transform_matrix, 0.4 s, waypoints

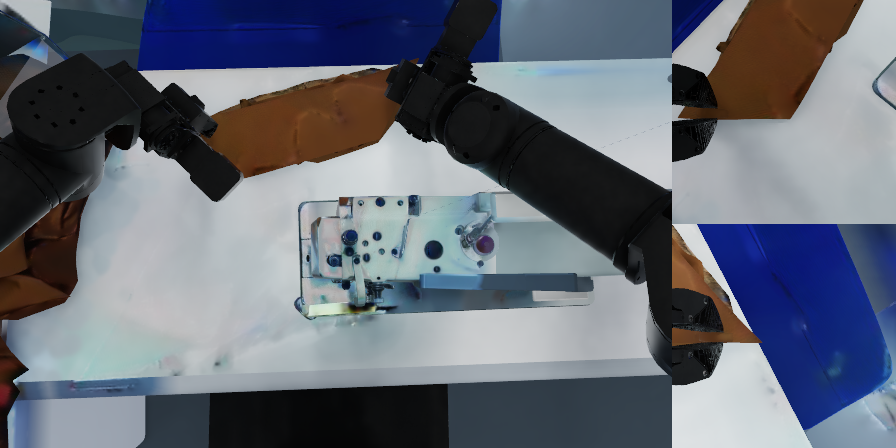R 643 -115 47, 44 -2 -90, -39 -90 -18, 9. L 548 205 49, 13 -7 -99, -70 70 -14, 8. Camera 321 20 862, 11 -3 -99, 0 -100 3
right matrix: 0.806 -0.393 0.442 0.643 -0.431 -0.902 -0.016 -0.115 0.405 -0.178 -0.897 0.047; gripper: 0.009
left matrix: -0.707 -0.696 0.128 0.548 -0.707 0.704 -0.073 0.205 -0.039 -0.143 -0.989 0.049; gripper: 0.008

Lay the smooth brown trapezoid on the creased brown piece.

right matrix: 0.760 -0.177 0.625 0.633 -0.115 -0.984 -0.138 -0.087 0.639 0.033 -0.768 0.087; gripper: 0.000
left matrix: -0.764 -0.573 0.297 0.553 -0.571 0.814 0.106 0.173 -0.302 -0.089 -0.949 0.097; gripper: 0.000
